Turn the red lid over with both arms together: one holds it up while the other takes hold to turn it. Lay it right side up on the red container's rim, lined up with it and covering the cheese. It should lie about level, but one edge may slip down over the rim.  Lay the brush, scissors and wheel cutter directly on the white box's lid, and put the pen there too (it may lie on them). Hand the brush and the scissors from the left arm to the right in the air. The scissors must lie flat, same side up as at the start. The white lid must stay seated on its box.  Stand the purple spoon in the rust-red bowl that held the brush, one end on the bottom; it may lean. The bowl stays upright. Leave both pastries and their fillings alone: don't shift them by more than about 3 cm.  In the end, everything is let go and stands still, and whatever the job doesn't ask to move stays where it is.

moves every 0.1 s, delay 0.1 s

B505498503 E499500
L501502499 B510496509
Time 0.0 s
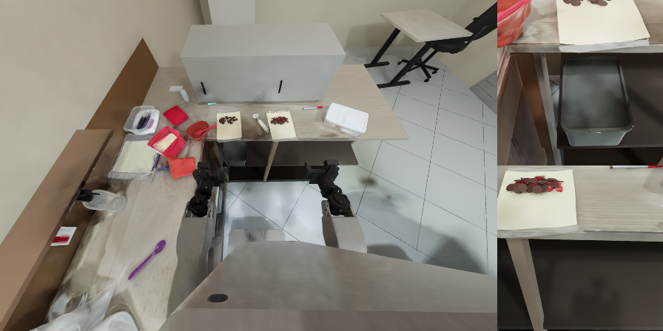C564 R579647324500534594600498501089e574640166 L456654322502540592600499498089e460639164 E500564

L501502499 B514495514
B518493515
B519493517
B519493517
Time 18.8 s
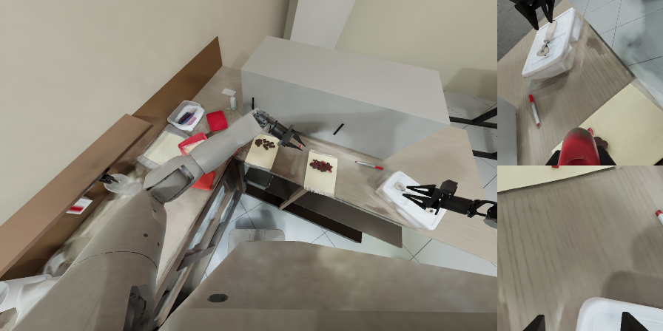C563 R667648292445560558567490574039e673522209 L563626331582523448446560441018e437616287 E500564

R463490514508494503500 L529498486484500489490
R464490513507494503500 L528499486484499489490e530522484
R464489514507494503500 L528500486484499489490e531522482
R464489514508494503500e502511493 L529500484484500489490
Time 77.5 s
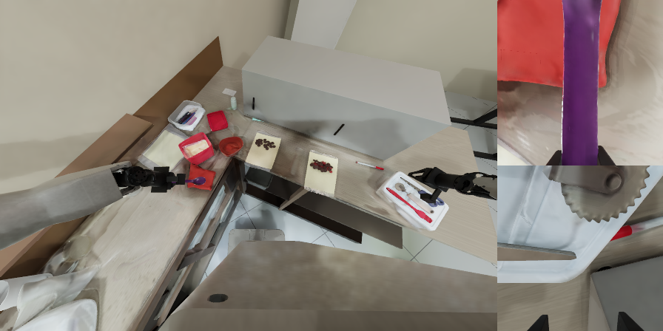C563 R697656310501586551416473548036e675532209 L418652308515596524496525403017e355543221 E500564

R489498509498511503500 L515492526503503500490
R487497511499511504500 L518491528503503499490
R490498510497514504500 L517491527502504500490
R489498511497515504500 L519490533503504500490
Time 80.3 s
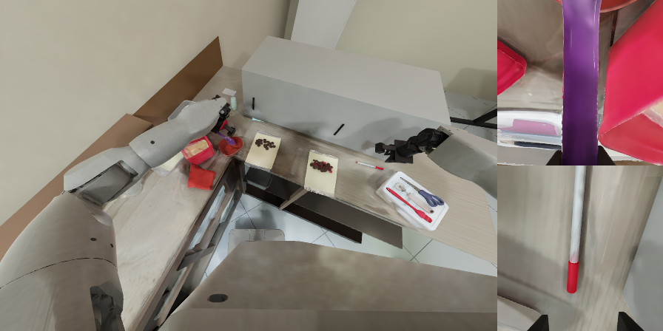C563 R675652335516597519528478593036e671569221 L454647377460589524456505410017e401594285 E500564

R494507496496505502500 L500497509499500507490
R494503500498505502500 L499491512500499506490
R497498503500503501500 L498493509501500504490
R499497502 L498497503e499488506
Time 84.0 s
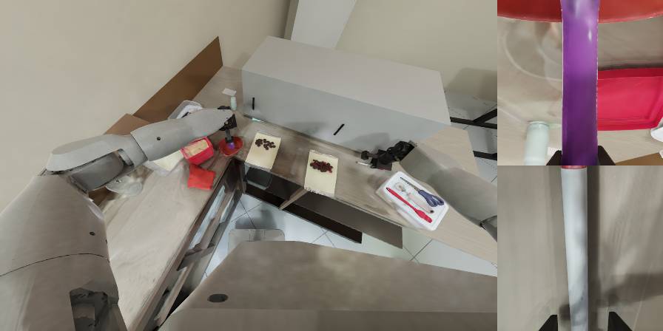C563 R679683336514598513536483592011e663589228 L473655391494585553401501487017e399583290 E500564

L508504503499514501490
L504505503500509501490
L502508501500505501490
R499500500500500500488 L501512499e503508497
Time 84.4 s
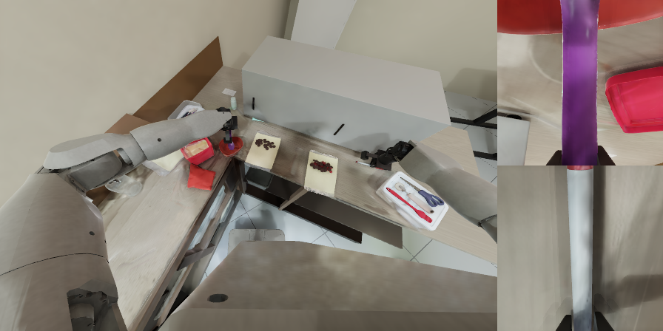C563 R679683336514598513536483592012e663590228 L475657393500584554400500500017e399583290 E500564

R499499500500500500488 L501515498e504511497
R499499500500500500493 L503513497
R500499500500500500493 L504509496
R500499500500500500493 L503503498499501500516
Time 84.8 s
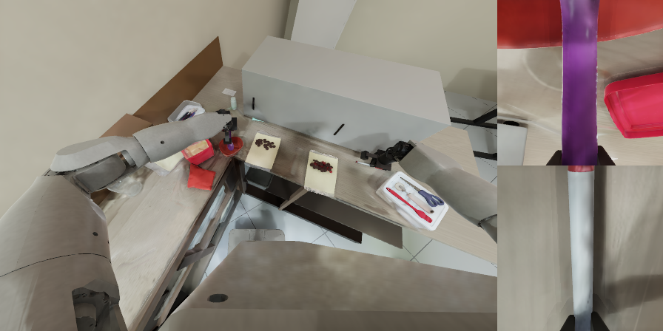C563 R679683336514598513536483592008e662590228 L475660393500584554400500501017e400585290 E500564

L501501498500501500516
L501500499500501500514
hold
hold
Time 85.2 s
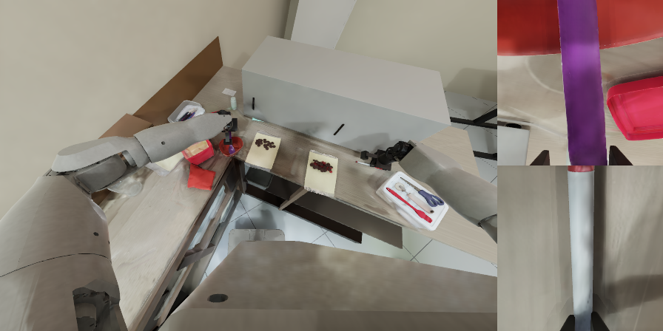C563 R679683336514598513536483592008e662590228 L475661393501584554400500501031e400585290 E500564

hold
hold
L500484497500500499500
L499469494500499498500
L498465494
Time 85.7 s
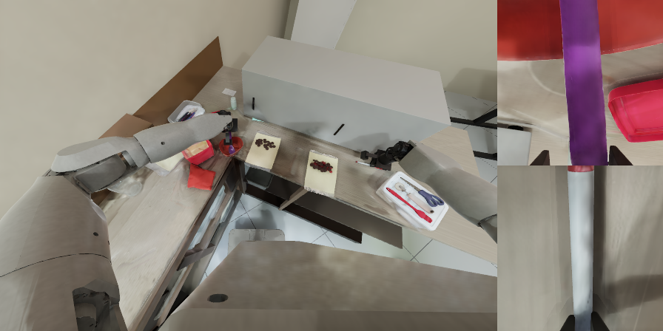C563 R679683336514598513536483592008e662590228 L476659390502585552400501502031e399584289 E500564

L491467505502496493500
L488473510502493487500
L482482511501491483500
L478488511501490483500
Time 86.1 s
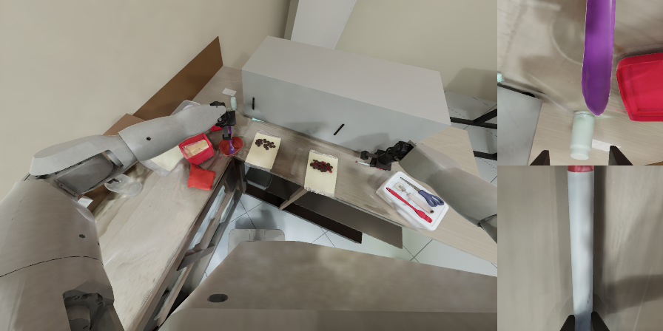C563 R679683336514598513536483592008e662590228 L474646393512583554402517496031e394581287 E500564

L471495514499489486500
L466498517497489489500
L463501519495490496500
L463502519494492502500
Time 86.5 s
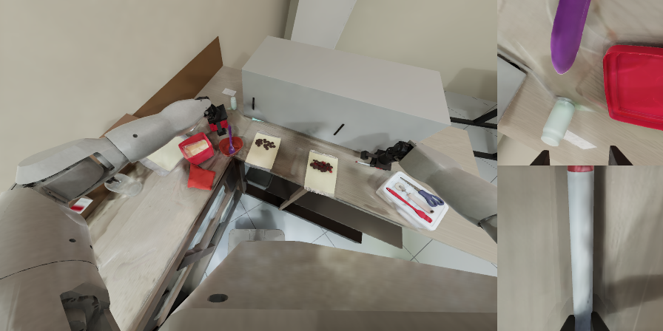C563 R679683336514598513536483592008e662590228 L463647399518583552407531481031e392582284 E500564

L465507518492495507500e512501511
L471505519492496509500e517501515
L477506517492497509500
L481507514493498508500
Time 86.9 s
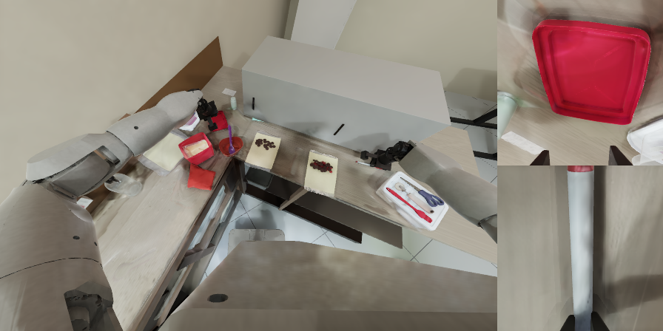C563 R679683336514598513536483592008e662590228 L449651406504590543405517472031e395582288 E500564

L483505512495499507500
L490500508497499504500
L492499506498499503500
L491500506497499503500
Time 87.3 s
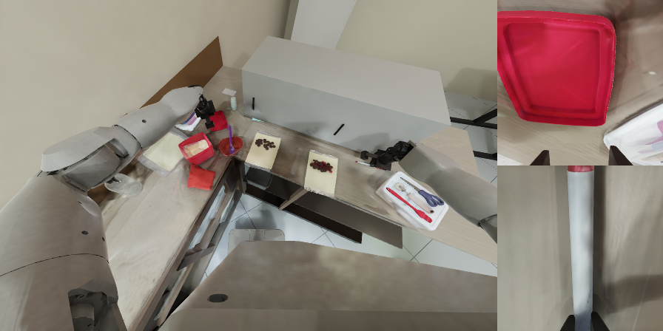C563 R679683336514598513536483592008e662590228 L444653409497592538405509470031e400582292 E500564

L491501506497499504500
L493500506498499503500
L495499505498499503500
L494499504498499503500
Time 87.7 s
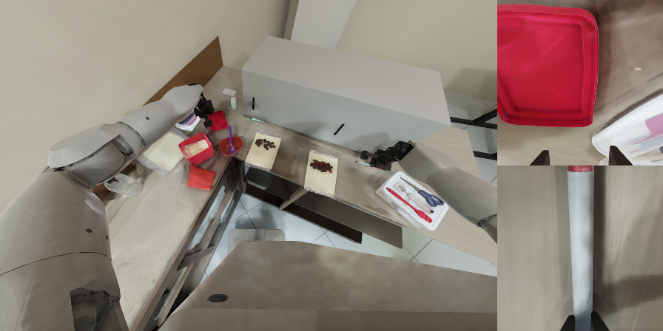C563 R679683336514598513536483592008e662590228 L441655410492594535405504469031e403581294 E500564

L494499505
L495499505499500502500
L496499503
L499498502
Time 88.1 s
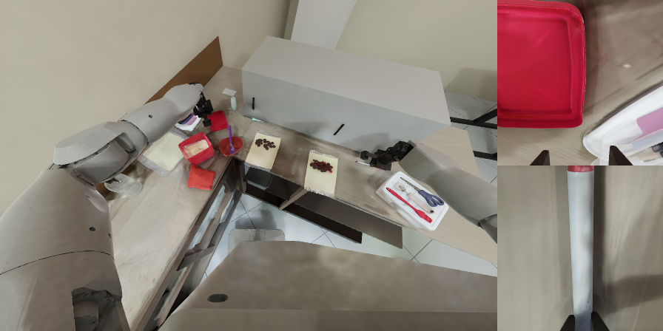C563 R679683336514598513536483592008e662590228 L438656412489594533405500468031e404581295 E500564

L501497501
L501497501
L501497501
L500497501
L500497501
L500497500
L500498500
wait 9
R495488502 L498509504
R489476504 L497519508
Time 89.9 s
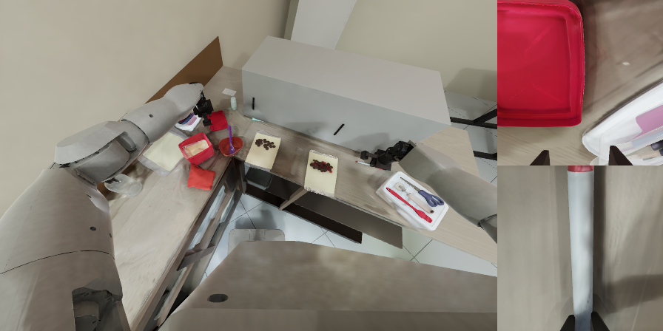C563 R679683336514598513536483592008e663589228 L438655413490594533405501469031e406582296 E500564

R486466505502500497493 L496528510
R488459506504501494493 L498531510
R495461499506503488493 L498534509
R498466493508504483493 L498534509
